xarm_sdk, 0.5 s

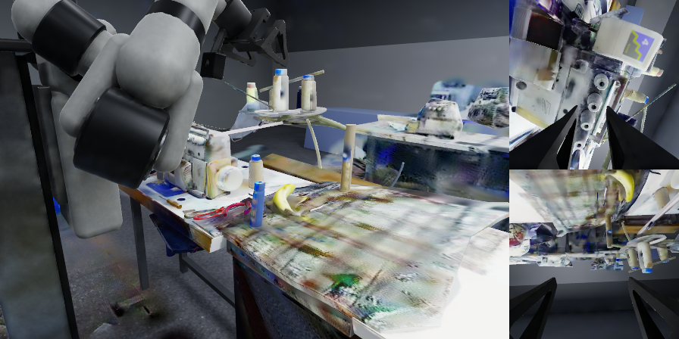R 275 -252 416, 78 2 -62, 0 100 4, 89. L 315 231 205, 86 27 -43, 35 30 89, 34. Camera -171 -732 388, 63 73 -28, 76 -65 0
right.set_servo_cartesian([274.7, -251.6, 416.2, 176.7, 51.5, 177.4])
right.set_gripper_position(840)
left.set_servo_cartesian([315.1, 231.2, 205.0, 115.9, 9.3, 111.7])
left.set_gripper_position(323)

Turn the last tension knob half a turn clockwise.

left.set_servo_cartesian([312.5, 233.7, 208.1, 156.6, 53.2, 161.9])
left.set_gripper_position(329)
